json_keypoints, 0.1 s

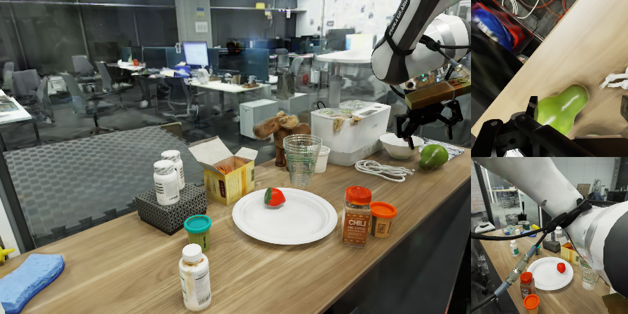R 428 -466 90, -24 -23 -94, 79 51 -33, 82. Camera 289 432 376, 63 -68 -37, -74 -67 -4
{"arm": {"points": [456.5, -438.6, 203.0, 387.2, -492.2, 106.4, 468.1, -439.6, 73.1]}}

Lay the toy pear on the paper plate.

{"arm": {"points": [469.1, -479.0, 208.4, 404.1, -543.6, 115.6, 481.5, -487.6, 78.9]}}
